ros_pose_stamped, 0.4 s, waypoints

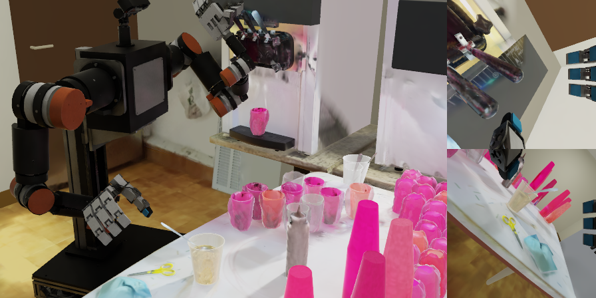R 278 -477 138, 78 0 -62, 1 100 2, 141, tips -102 -34 150, -162 -199 128, -134 -218 125, -105 -237 123. L 255 420 695, 18 98 14, -96 14 24, 114, tips -103 45 145, -140 179 140, -110 195 139, -78 206 138. Camera 981 -1682 862, -32 88 -34, 94 34 0
right_pose: {position: {x: 0.2779, y: -0.4767, z: 0.1380}, orientation: {x: 0.009, y: 0.900, z: 0.004, w: 0.436}}
right_gripper: {position: 0.1405}
right_thumb: {thumb_x: -0.1017, thumb_y: -0.0336, thumb_z: 0.1495}
right_index: {index_x: -0.1625, index_y: -0.1987, index_z: 0.1283}
right_middle: {middle_x: -0.1340, middle_y: -0.2179, middle_z: 0.1254}
right_ring: {ring_x: -0.1051, ring_y: -0.2365, ring_z: 0.1229}
left_pose: {position: {x: 0.2547, y: 0.4198, z: 0.6946}, orientation: {x: -0.357, y: 0.552, z: 0.550, w: 0.515}}
left_gripper: {position: 0.1141}
left_thumb: {thumb_x: -0.1026, thumb_y: 0.0445, thumb_z: 0.1450}
left_index: {index_x: -0.1402, index_y: 0.1793, index_z: 0.1398}
left_middle: {middle_x: -0.1104, middle_y: 0.1948, middle_z: 0.1389}
left_ring: {ring_x: -0.0783, ring_y: 0.2056, ring_z: 0.1377}

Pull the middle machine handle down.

right_thumb: {thumb_x: -0.1016, thumb_y: -0.0336, thumb_z: 0.1496}
right_index: {index_x: -0.1625, index_y: -0.1988, index_z: 0.1282}
right_middle: {middle_x: -0.1346, middle_y: -0.2188, middle_z: 0.1247}
right_ring: {ring_x: -0.1053, ring_y: -0.2368, ring_z: 0.1227}
left_pose: {position: {x: 0.2635, y: 0.4420, z: 0.6947}, orientation: {x: -0.358, y: 0.553, z: 0.549, w: 0.514}}
left_gripper: {position: 0.1169}
left_thumb: {thumb_x: -0.1026, thumb_y: 0.0448, thumb_z: 0.1449}
left_index: {index_x: -0.1399, index_y: 0.1789, index_z: 0.1399}
left_middle: {middle_x: -0.1101, middle_y: 0.1943, middle_z: 0.1390}
left_ring: {ring_x: -0.0783, ring_y: 0.2057, ring_z: 0.1377}
